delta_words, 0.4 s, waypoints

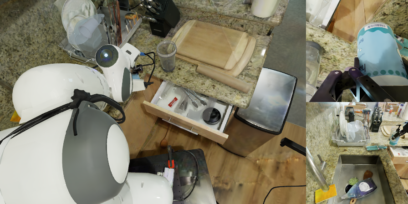R -209 672 529, -6 88 48, -100 -1 -9, 65. Camera 983, -13 87 47, 99 15 0

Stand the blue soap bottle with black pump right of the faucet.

R left 159 up 8 away 40 tipaway 1 ccw 15 tipleft 1 close 40
